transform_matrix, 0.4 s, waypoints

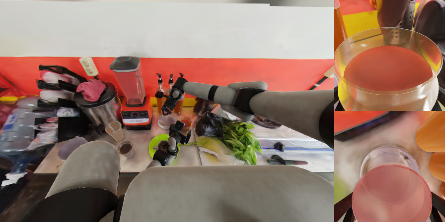R 571 49 129, 15 31 -94, 91 -41 1, 79. L 449 -56 94, 79 -58 -19, -59 -81 1, 84. Base. Camera 66 60 636, 70 -1 -71, -1 -100 1
right matrix: 0.381 0.913 0.147 0.571 0.859 -0.408 0.310 0.049 0.343 0.008 -0.939 0.129; gripper: 0.079
left matrix: 0.157 -0.588 0.793 0.449 -0.106 -0.809 -0.578 -0.056 0.982 0.007 -0.190 0.094; gripper: 0.084
base: 0.000 0.000 0.000

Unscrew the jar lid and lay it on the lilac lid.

right matrix: 0.403 0.905 0.138 0.570 0.851 -0.426 0.308 0.049 0.338 -0.006 -0.941 0.093; gripper: 0.038
left matrix: 0.155 -0.588 0.794 0.449 -0.108 -0.809 -0.578 -0.056 0.982 0.004 -0.189 0.094; gripper: 0.042
